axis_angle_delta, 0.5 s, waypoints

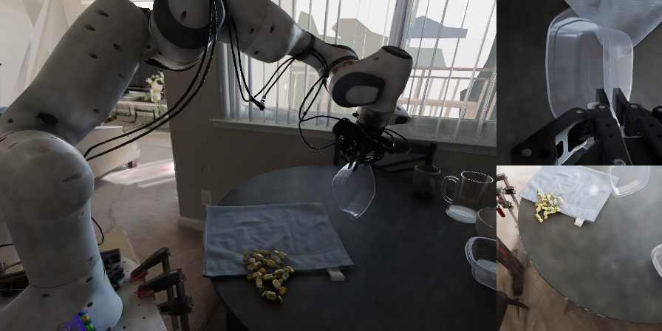R 753 -38 222, 17 29 -94, -28 93 24, 13. Camera 55 -508 557, 51 76 -40, 83 -55 0

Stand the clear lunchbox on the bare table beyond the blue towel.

position: 2.1 -4.2 -4.4; rotation: -0.98 -0.15 0.08 39.5; gripper: 0.0
